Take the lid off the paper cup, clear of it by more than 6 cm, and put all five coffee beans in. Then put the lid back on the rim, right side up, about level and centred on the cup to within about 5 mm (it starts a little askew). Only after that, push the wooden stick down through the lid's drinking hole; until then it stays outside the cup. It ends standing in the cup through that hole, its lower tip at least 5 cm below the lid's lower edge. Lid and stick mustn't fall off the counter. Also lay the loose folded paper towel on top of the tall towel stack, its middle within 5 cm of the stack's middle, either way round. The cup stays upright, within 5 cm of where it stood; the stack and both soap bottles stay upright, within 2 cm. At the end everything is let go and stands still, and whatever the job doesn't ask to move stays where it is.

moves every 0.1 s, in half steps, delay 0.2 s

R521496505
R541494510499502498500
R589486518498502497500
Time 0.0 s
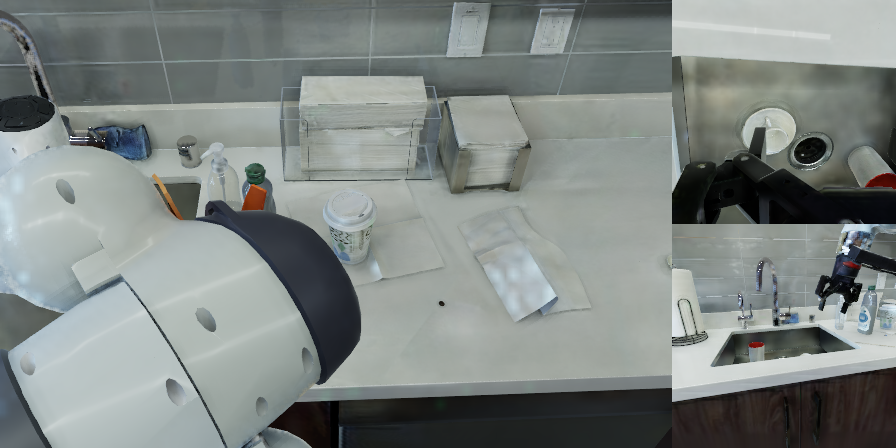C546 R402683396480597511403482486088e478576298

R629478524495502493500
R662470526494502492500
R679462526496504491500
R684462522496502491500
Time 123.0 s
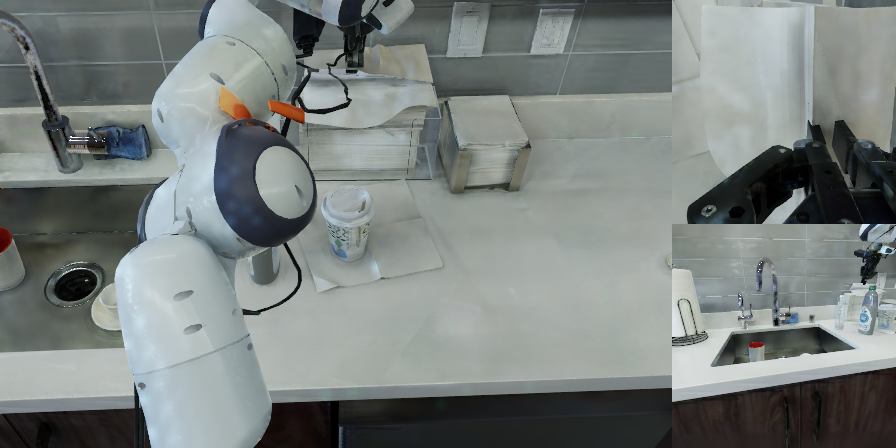C546 R508657504497594535499465594015e473614368

R498530504488502494490
R496526501488502494490
R493526497489502495490
R493526497489502495490
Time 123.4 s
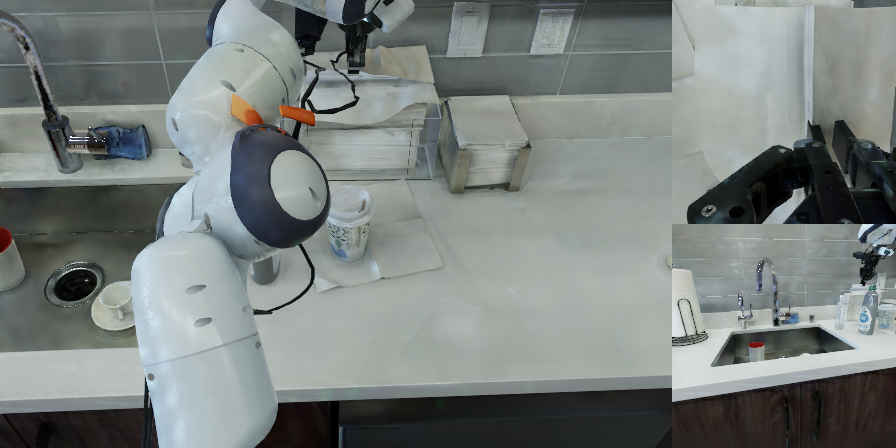C546 R509658505498594534499466594015e475617370

R493522500491502494490
R491510504495500496490
R487496506
R489488505
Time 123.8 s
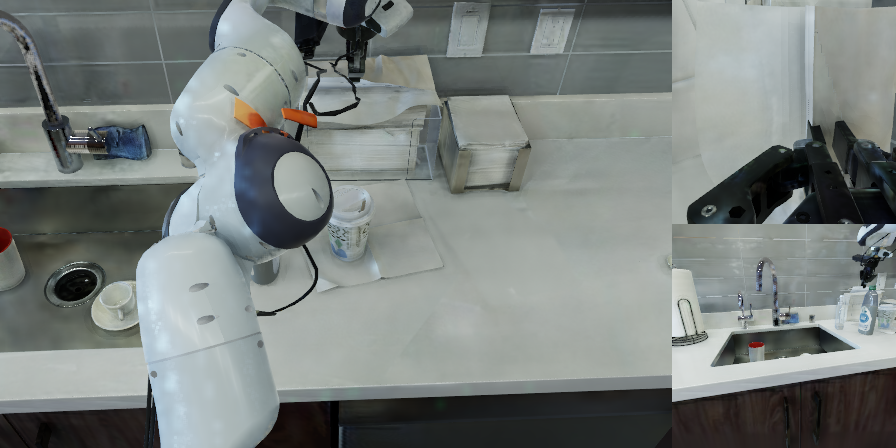C546 R509663504500596529501471596015e476619372

R494486502
R497490500
R499496498
hold
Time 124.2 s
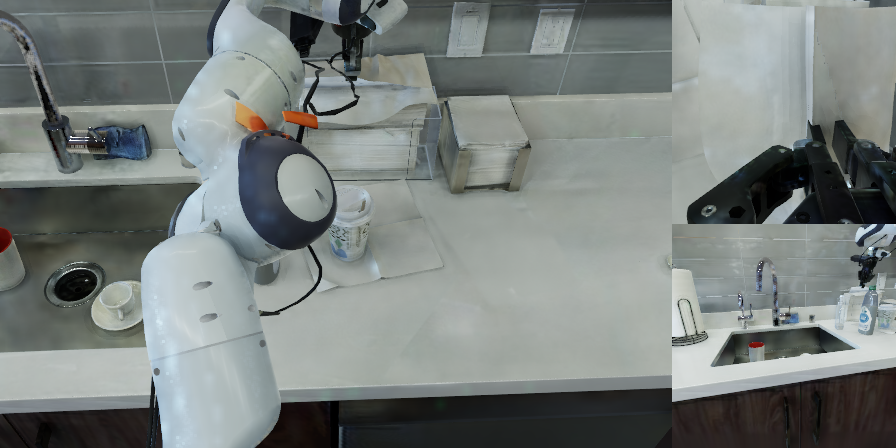C546 R508661505500596529500471596015e477621372

hold
hold
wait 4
R499500498500500500514
hold
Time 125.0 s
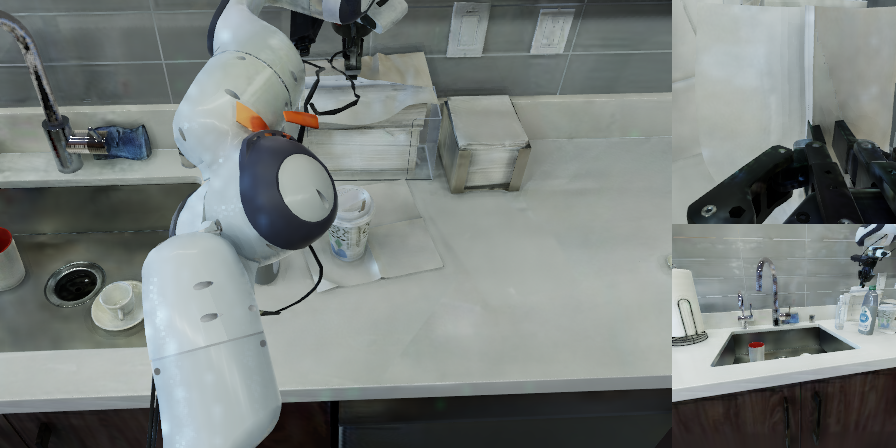C546 R508661505500596529500471596015e477621372

R500500497500500500518
R500498497500500500511
R500496497500500500515
R499494498500500500512
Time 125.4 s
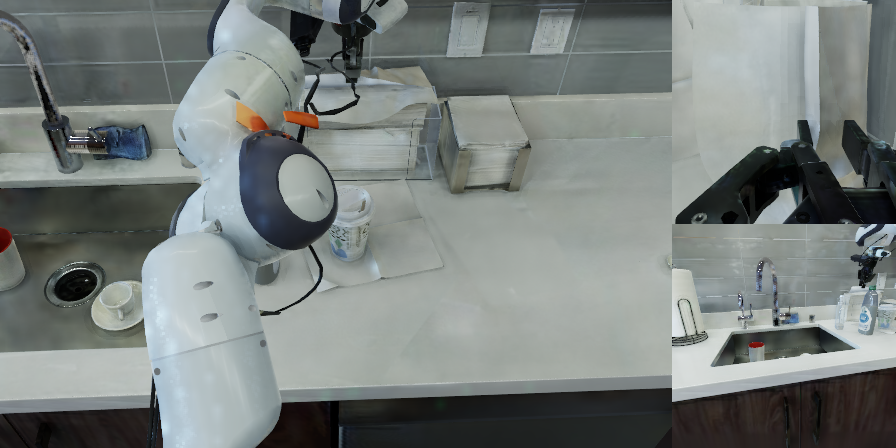C546 R508661505500596529500471596033e477621372

R499482498506500501509
R499468498508500501500
R498458487517500500500
R500454476526498499500
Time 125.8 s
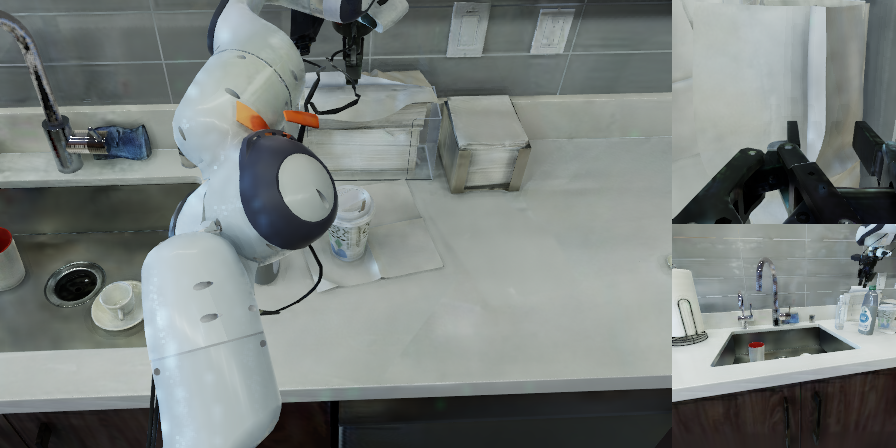C546 R508659505500595530500470595045e476618371

R500460451533498499500
R499470430536498499500
R500484395526498502500
R503498368512498504500
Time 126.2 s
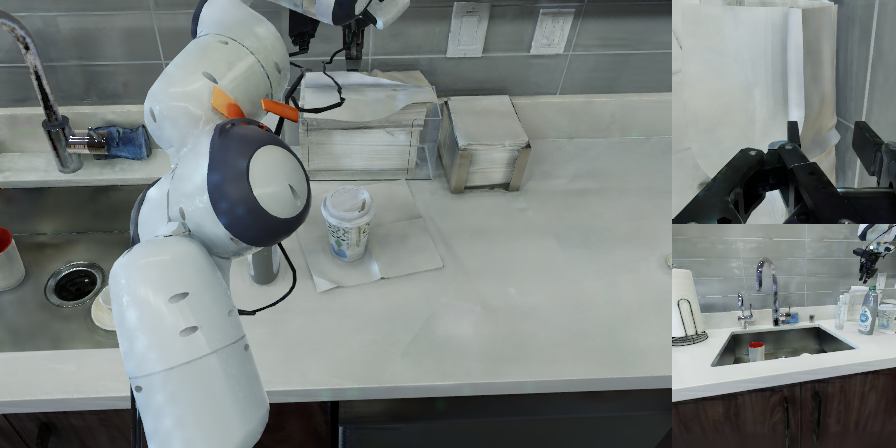C546 R508651504502589545500455589045e468609363

R506502359505498504500
R507498363505496504500
R506494383505496504500
R504492402505496504500
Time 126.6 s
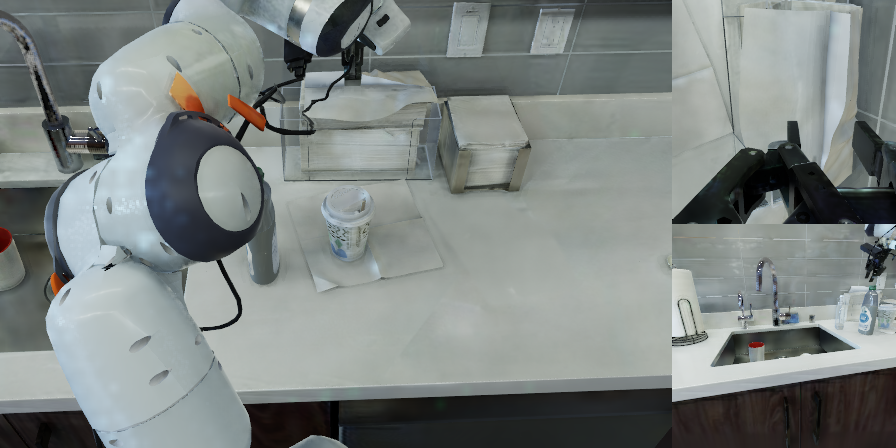C546 R508651487502588548500452588045e460595347

R508488428507498503500
R512484450508498501500
R514480475508500501500
R519476492509500499500
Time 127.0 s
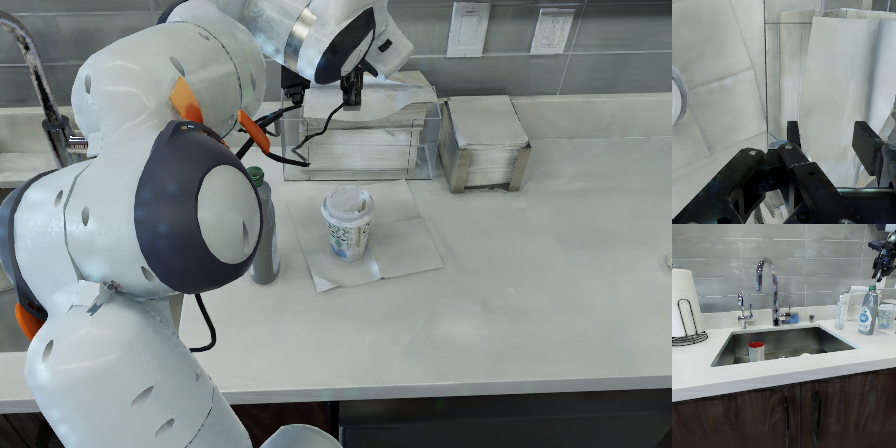C546 R507653474500588547500453588045e461587335

R521472502509500499500
R523468506509500496500
R525466507509500496500
R523464508509502496500
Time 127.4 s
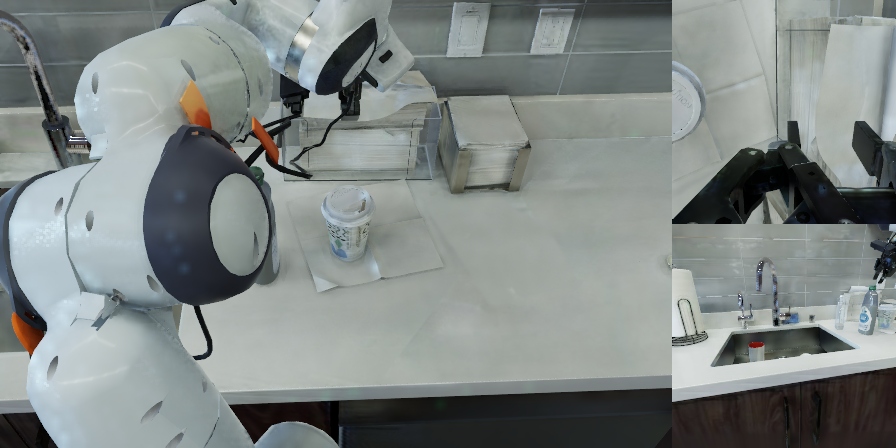C546 R506654472498589546500454589045e462585332

R519470506508500497500
R513478505
R505488504
R500494503
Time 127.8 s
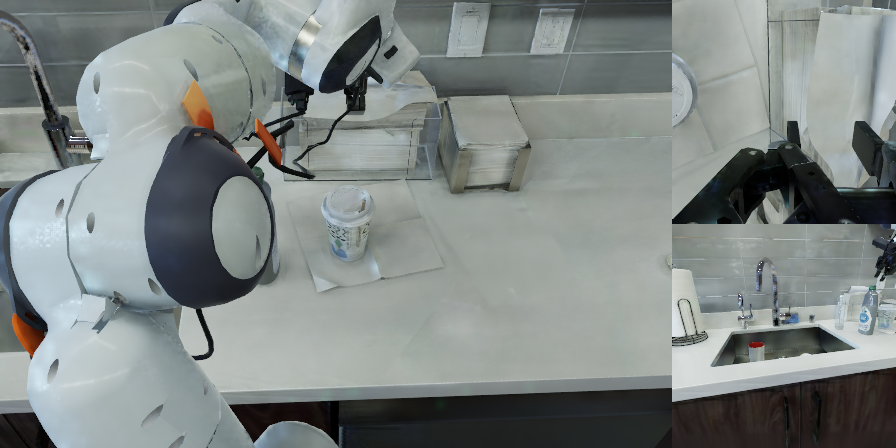C546 R509650473500587549500451587045e463585331

R500498503
R500498503
R500500503
hold
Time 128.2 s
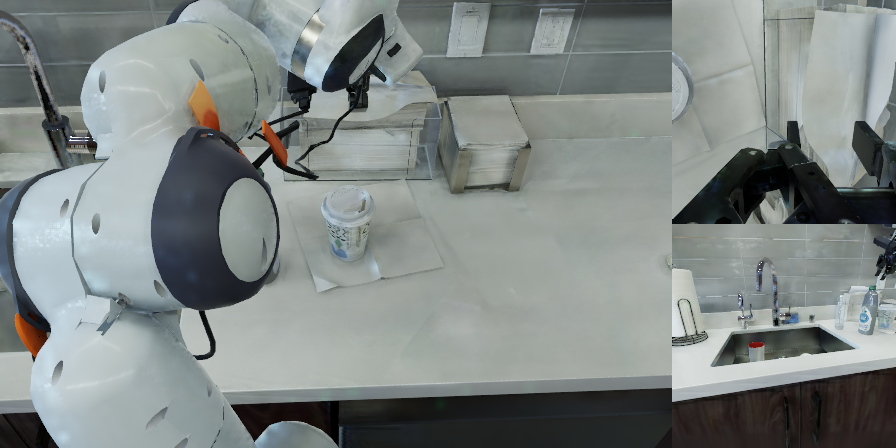C546 R509650473500587550499450587045e463584331

hold
hold
hold
hold
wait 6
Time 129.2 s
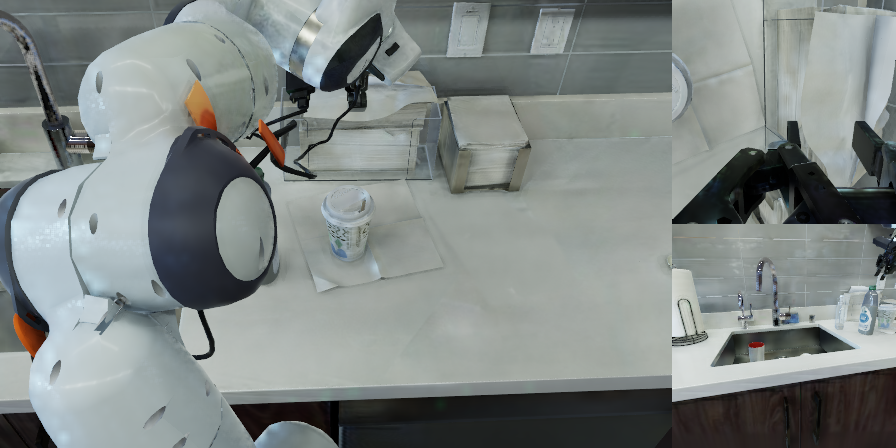C546 R508650473500587550499450587045e463584331

done
